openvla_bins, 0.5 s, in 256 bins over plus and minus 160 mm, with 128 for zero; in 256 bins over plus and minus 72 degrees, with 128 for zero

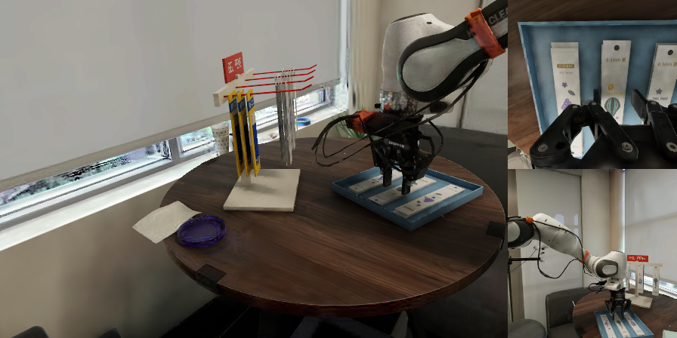R 319 38 751, 10 92 39, -48 -30 83, 47. Camera 386, -9 -91 -39

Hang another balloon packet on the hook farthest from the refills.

128 128 128 128 128 128 136
